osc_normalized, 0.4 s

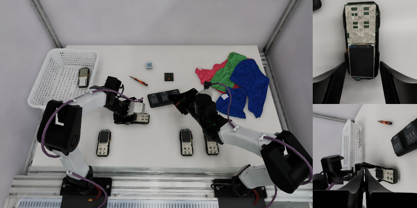R 327 -36 173, 83 49 -26, -4 -42 -91, 0. L 306 155 28, 4 -56 -83, -99 7 -9, 55. Camera -171 11 964, 50 2 -86, 1 -100 -1

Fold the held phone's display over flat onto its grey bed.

[0.000, 0.000, 0.000, 0.000, 0.000, 0.000, 1.00, -0.001, 0.002, 0.012, 0.003, 0.010, 0.001, -0.75]
